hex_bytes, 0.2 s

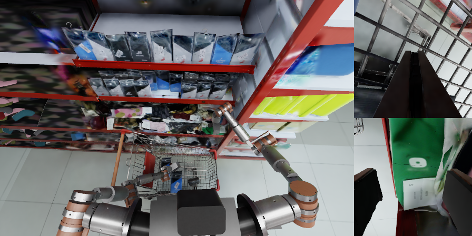R 299 1143 533, 14 99 9, 4 -9 99, 50. L -15 1504 290, 32 93 18, 83 -37 42, 0. Camera 1538, 0 88 48, 100 0 0

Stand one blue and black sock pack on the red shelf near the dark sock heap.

8008008008008008004DD7F38117FD800800800FFF
